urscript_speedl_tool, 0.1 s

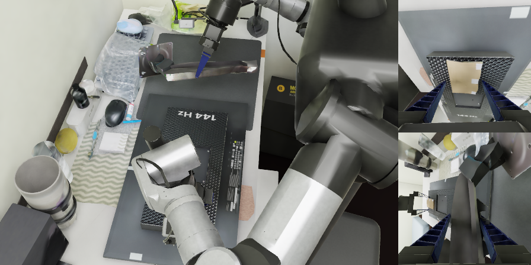R -3 846 861, -43 74 -52, 5 59 80, 68. L -38 921 471, 9 99 15, -99 7 14, 91. Camera 993, 0 80 60, 100 0 0

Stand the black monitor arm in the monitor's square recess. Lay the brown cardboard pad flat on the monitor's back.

speedl(in_tool([0.026, -0.124, 0.007, 0.24, 0.10, 0.61]), a=5) # right
rq_move(189) # right
speedl(in_tool([-0.018, -0.014, -0.072, 0.00, 0.00, 0.00]), a=5) # left
rq_move(27) # left
